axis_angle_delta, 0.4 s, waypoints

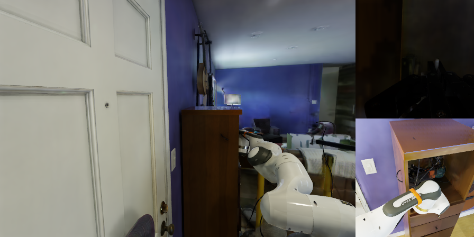R 611 570 -252, -44 88 17, 90 43 5, 6. Camera -625 97 100, 87 48 -13, 48 -88 -3

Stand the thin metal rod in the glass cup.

position: 1.2 -3.3 -0.1; rotation: -0.96 -0.18 -0.20 9.2; gripper: 0.0
